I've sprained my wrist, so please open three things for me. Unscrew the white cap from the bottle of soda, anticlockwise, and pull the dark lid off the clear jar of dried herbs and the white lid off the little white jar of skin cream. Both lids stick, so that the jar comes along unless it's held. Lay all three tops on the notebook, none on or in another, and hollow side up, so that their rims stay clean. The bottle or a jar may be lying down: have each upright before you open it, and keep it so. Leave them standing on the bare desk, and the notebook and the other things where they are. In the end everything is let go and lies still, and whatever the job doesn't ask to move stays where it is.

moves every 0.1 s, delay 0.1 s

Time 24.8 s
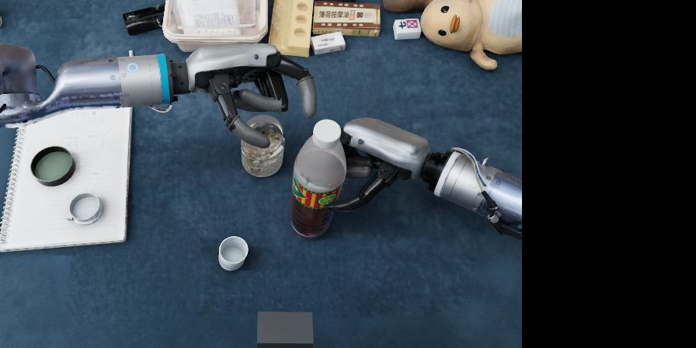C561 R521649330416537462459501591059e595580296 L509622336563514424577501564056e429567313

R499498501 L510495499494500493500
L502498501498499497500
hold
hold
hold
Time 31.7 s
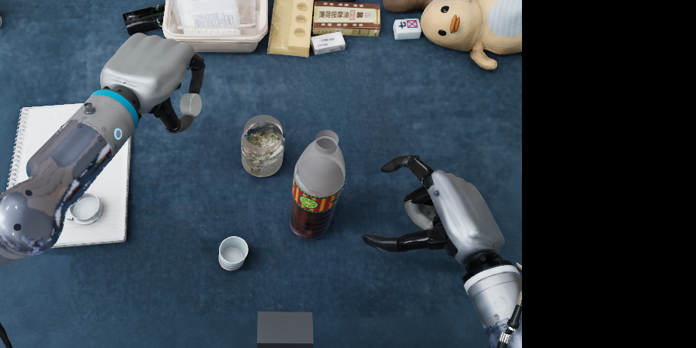C561 R541649322414540533535499594092e608596265 L475638354529595513523480595027e418561308

R504497499 L462528519507498534490
L462526519507498534490
L461525519506499534490
L461524519505499534490
L461524518505498535490
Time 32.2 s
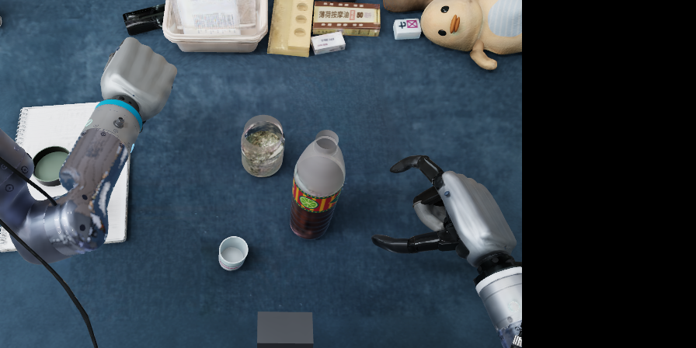C561 R543649321414540533535499594092e609594264 L454652365467591526532485594027e431570313

L462525518505499534490
L462526517505499534490
L466526514504499530490
L471527510502499524490
L484525505500500513490
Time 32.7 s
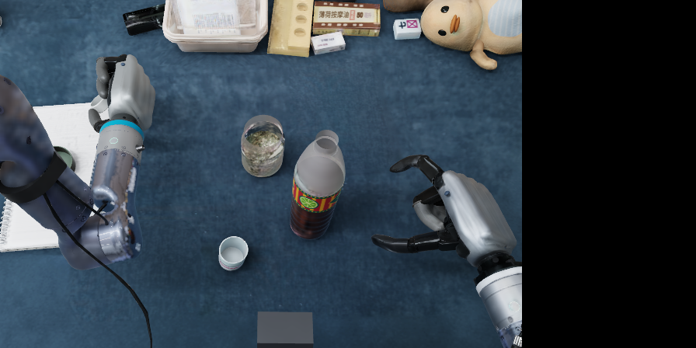C561 R543648321414540533535499594092e609594264 L435664374422554532536497593028e443587310

L494523500499500505490
L499517499
L500512499
L500507499500500500522
L499503499500500500522
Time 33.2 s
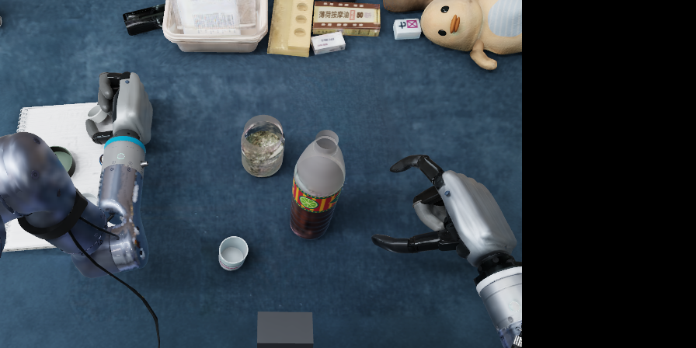C561 R543648321414540533535499594092e609594264 L433672375418547531535500594028e445598304

L499501500500500500519
L500500500500500500506
L500500500
hold
hold
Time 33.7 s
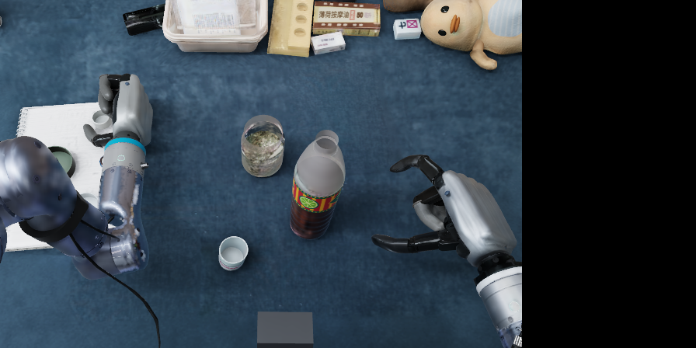C561 R543648321414540533535499594092e609594264 L432673375418547531535500594039e445598304

hold
L500493500
L499485500
L491471503501500500535
L483463503501500500535
L476461504502500500538
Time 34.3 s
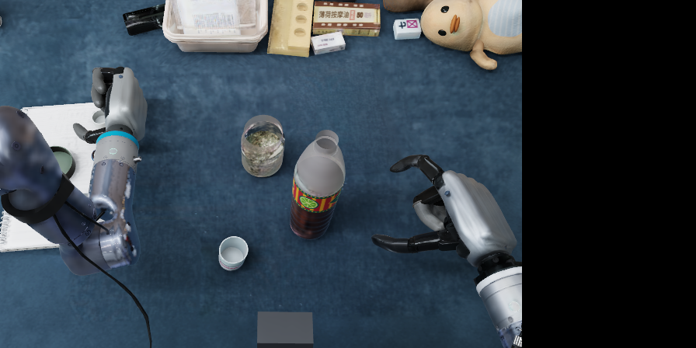C561 R543648321414540533535499594092e609594264 L430666374418548531536501593063e442591307

L473466503501500501526
L483480502501500501513
L496492502
L502500501
hold
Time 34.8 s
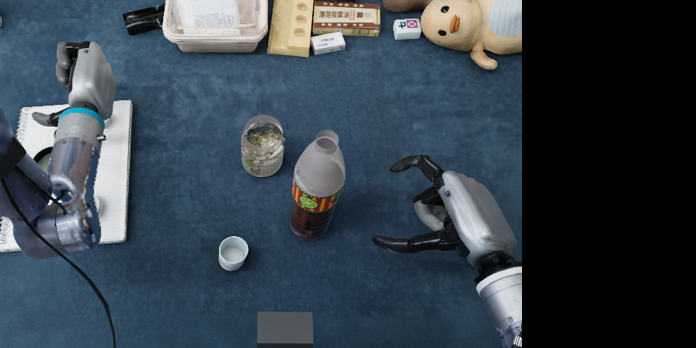C561 R543648321414540533535499594092e609594264 L422655375417547531535500594092e436581311

hold
hold
hold
hold
hold
